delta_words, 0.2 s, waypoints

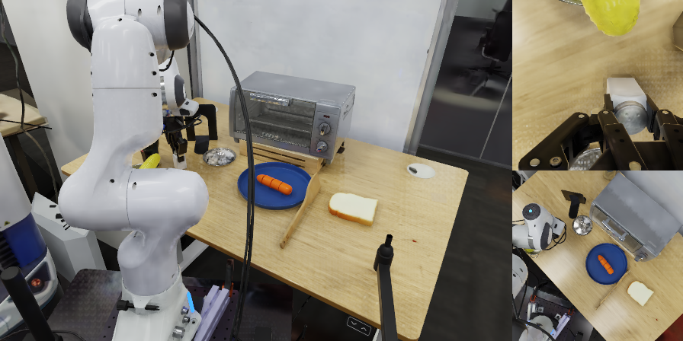R -268 687 1107, 2 100 1, -56 0 83, 34. Camera 736, 0 56 83, 100 0 0

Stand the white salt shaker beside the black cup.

R left 4 down 3 away 3 tipleft 1 close 34
